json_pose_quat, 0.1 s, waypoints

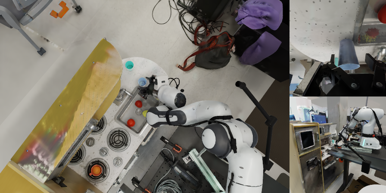R 645 -290 115, 63 1 -78, -1 100 0, 72. Camera 454 -63 1562, 10 -12 -99, -79 -62 0
{"arm": {"position": [0.645, -0.290, 0.115], "rotation": [0.333, -0.005, 0.943, 0.004], "gripper": 0.072}}

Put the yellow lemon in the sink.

{"arm": {"position": [0.652, -0.295, 0.102], "rotation": [0.337, -0.001, 0.941, 0.001]}}
